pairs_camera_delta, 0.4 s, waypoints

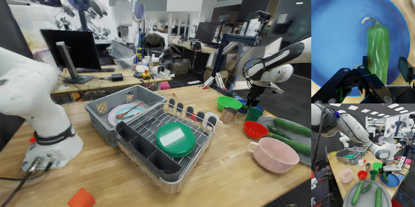R 638 25 856, -2 85 52, -35 48 -81, 52. Camera 520, 2 -83 -55

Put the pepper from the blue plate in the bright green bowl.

position x=+1 y=+13 z=+16 rotation rx=+1.5 ry=-0.1 rz=-0.2 grip=+1
